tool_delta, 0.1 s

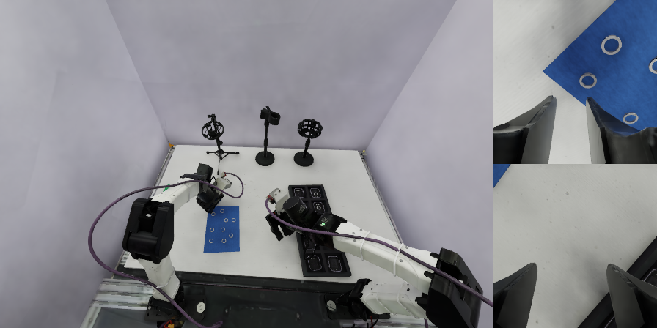R 103 713 326, -44 72 54, 77 -1 64, 63. L -187 793 438, 17 96 23, 73 3 -68, 27. Camera 832, -2 75 66, 100 3 0

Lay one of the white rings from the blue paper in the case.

R500500500500500500501 L506512510496501500499
